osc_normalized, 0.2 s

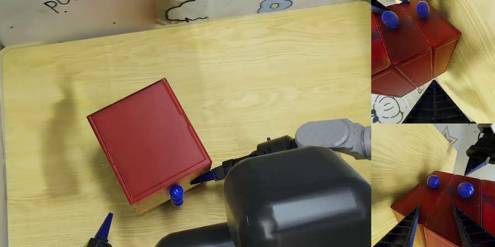R 223 39 82, -7 88 -47, -13 46 88, 59. L 183 253 104, 77 -50 -40, -16 45 -88, 0. Camera 48 109 1266, 26 -6 -96, -21 -98 0

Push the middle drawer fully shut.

[-0.006, -0.003, -0.005, 0.000, 0.000, 0.000, -0.16, 0.000, 0.000, 0.000, 0.000, 0.000, 0.000, 1.00]
